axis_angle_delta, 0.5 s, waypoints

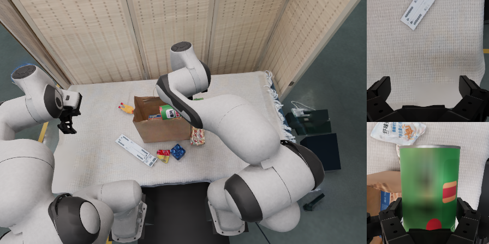R 381 -80 334, -9 -8 -99, -99 -13 10, 63. L 327 420 341, 0 -1 -100, -100 2 0, 85. Camera -122 -35 1132, 47 -2 -88, -6 -100 -1

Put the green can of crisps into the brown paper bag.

right position: 3.4 7.3 0.0; rotation: 0.59 -0.48 -0.64 5.9; gripper: 5.3
left position: 0.0 0.0 0.0; rotation: 0.78 0.24 0.58 0.3
